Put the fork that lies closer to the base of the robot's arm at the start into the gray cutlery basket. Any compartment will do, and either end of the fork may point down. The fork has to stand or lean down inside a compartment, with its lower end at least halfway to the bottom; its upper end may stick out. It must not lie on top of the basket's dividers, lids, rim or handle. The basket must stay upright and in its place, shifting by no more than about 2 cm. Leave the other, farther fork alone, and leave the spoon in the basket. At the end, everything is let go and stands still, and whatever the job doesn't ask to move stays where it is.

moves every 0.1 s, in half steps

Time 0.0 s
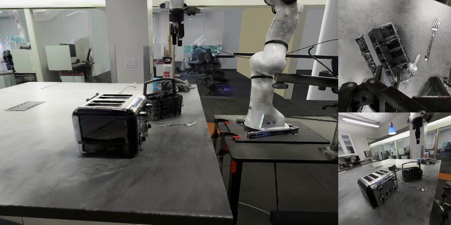C518 R508508542503600509526508404088e625444530

R499514494500500500460
R500528486500500500460
R498554474500502498460
R496574462500504498468
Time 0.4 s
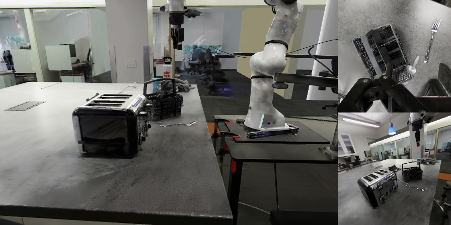C518 R508512541504599509527508404059e625444530

R495584456498506498478
R495590454498508498488
R497590454495508497500
R497590454495510497500
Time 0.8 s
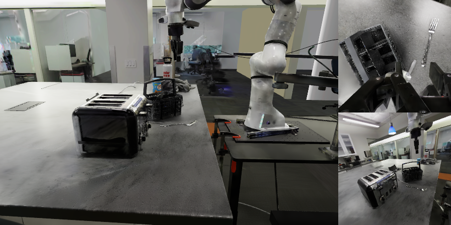C518 R508526535507599509525507403042e622444529

R496564464496508499500
R496564464496508499500
R496568462496508499500
R495580458496510499500
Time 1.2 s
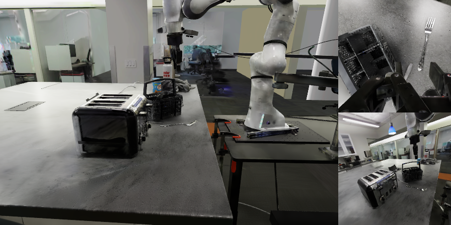C518 R508535532509599509523506403042e619444529

R497564466496508499500
R497568466496508499500
R494572464496508499500
R496582460495510497500
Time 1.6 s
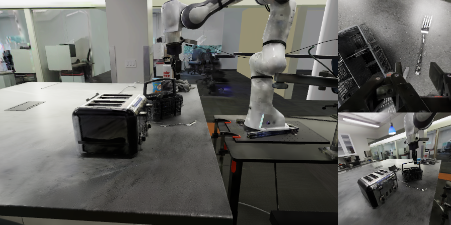C518 R508547527511599507520505402042e614444528

R497566466496508499500
R495570468496508499500
R495574468496510499500
R496584464495510497500
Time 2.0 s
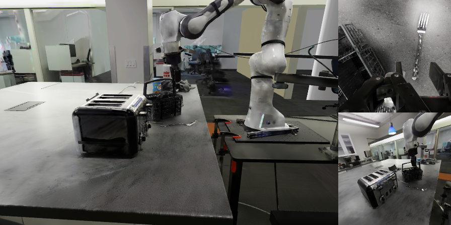C518 R508558524513599506517504402042e608445528

R497566470495508497500
R495570470495508497500
R493574471495510497500
R495586468495510497500
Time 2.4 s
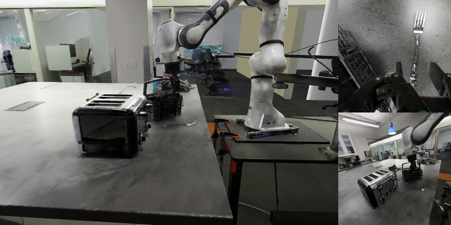C518 R508569521516599505515502401042e601446527

R496568472496508499500
R496566474496508499500
R496558476496508499500
R496554476496508499500
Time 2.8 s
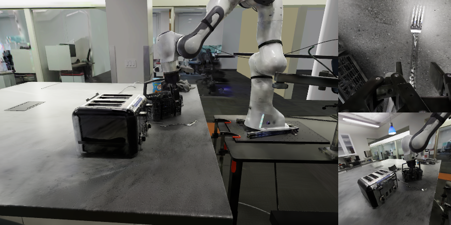C518 R508580518518598503513501401042e594448527

R497550478498508500500
R497542478498506500500
R497534480498506500500
R498526484
